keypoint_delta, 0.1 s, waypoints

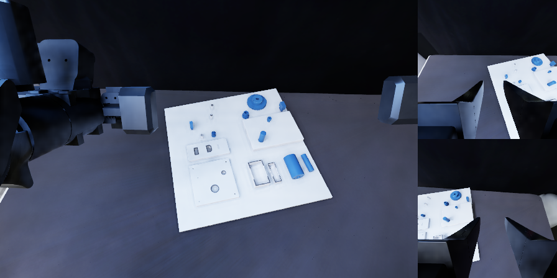R 320 268 240, 2 69 73, 100 -2 -1, 36. L -171 265 241, 5 64 77, 100 -1 -6, 29. Camera 538, -3 85 53, 100 4 0

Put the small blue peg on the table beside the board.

R454526559486530459477530473 L500500500503500500494500500
